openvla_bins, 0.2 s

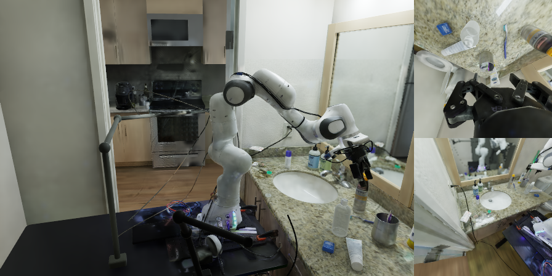R 659 186 1127, 36 93 -4, 68 -23 69, 89. Camera 744, 0 -95 -30

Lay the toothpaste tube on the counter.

138 132 112 127 136 129 255
